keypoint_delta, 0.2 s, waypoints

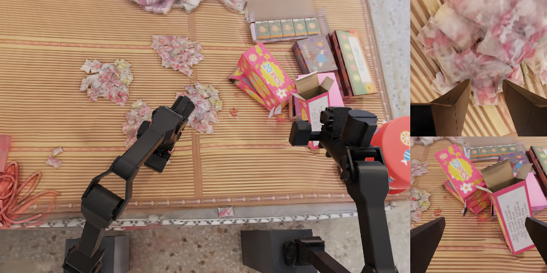R 388 757 280, -4 69 72, 100 1 4, 86. L -8 994 253, -2 100 -4, 41 4 91, 35. Camera 1012, 11 95 28, 99 -12 0

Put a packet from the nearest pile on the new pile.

R500500500500500500500500500 L500502500498499494502500504
